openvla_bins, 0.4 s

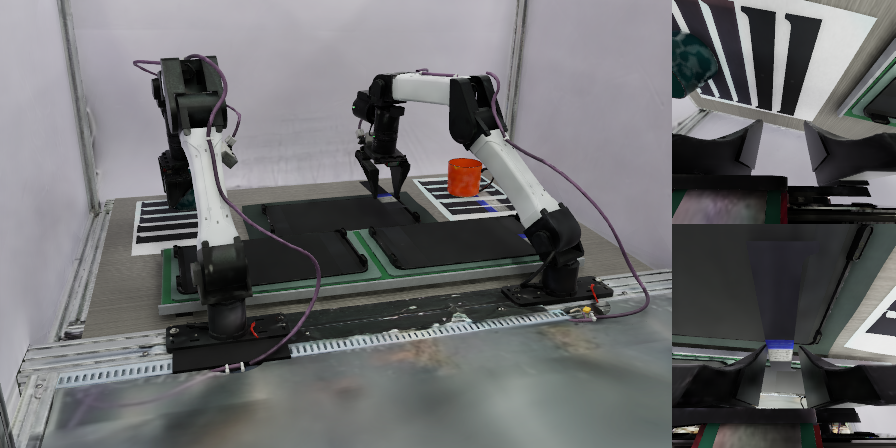R 117 -79 1488, -7 88 48, 95 -9 31, 51. L -359 -67 1381, 0 84 55, 36 51 -78, 64. Camera 565, 0 -93 -38

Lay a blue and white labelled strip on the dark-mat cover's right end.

128 129 126 127 126 126 117 124 141 139 122 132 128 186
